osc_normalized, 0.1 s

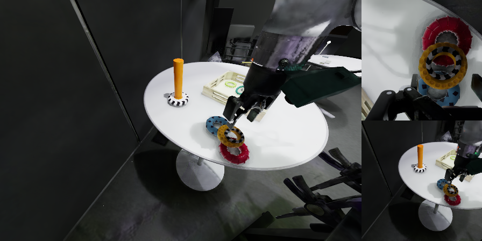R 478 234 101, -1 0 -100, 5 100 0, 74. Camera 346 496 346, 62 -30 -72, -42 -91 2

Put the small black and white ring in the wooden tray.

[-0.007, 0.004, -0.031, 0.000, 0.000, 0.000, -0.69]
